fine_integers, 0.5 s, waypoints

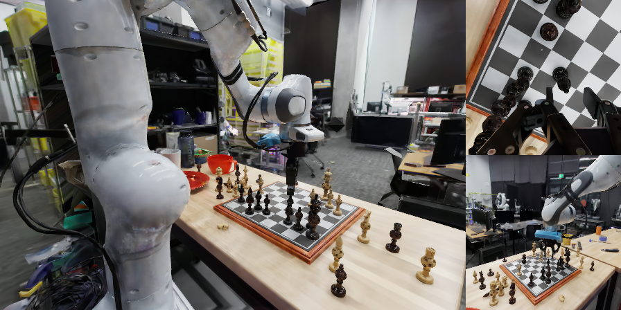R 475 -3 105, 0 0 -100, 86 51 0, 39. Camera -109 -381 387, 65 72 -24, 75 -67 0
47486,-282,10468,-15489,-27329,59,3935

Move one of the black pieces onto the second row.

47506,-267,6633,-15540,-27325,36,3893
